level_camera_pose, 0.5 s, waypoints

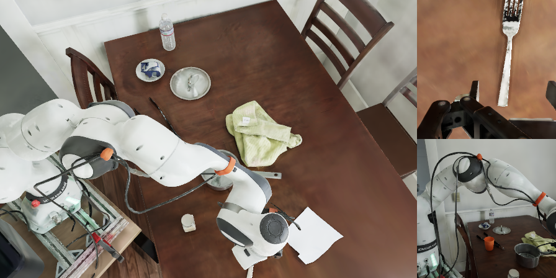R 148 1037 106, 0 100 -4, 98 -1 -20, 80. Camera 1123, 0 89 45, 100 0 0
R537759277500600496598499480080

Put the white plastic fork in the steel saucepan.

R538761278499600500597500477080
